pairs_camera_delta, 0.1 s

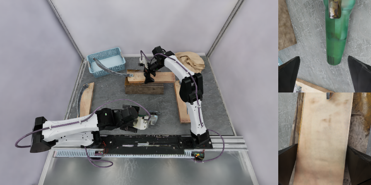R 41 -111 908, -74 39 55, -6 -85 52, 86. L -55 138 748, 42 5 90, -10 99 -1, 86. Camera 855, -3 -49 -87

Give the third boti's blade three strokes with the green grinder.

R: position x=+13 y=-26 z=-35 rotation rx=+0.2 ry=-2.9 rz=+5.5 grip=+1 | L: position x=+0 y=+1 z=+0 rotation rx=-0.2 ry=-0.1 rz=+0.1
